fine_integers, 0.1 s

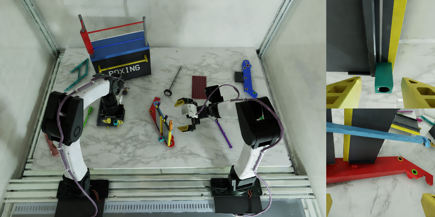R 296 -84 65, 2 91 -41, 94 13 32, 93. L 286 203 43, -17 1 -98, -5 -100 -1, 41. Camera -170 -5 946, 50 -1 -87, -1 -100 1
29566,-8379,6494,-12824,-18147,-11927,9257,28550,20309,4301,-31194,702,2718,4082

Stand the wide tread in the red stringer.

29558,-8364,6511,-12816,-18145,-11930,9292,28383,20088,3431,-31226,850,2597,3592
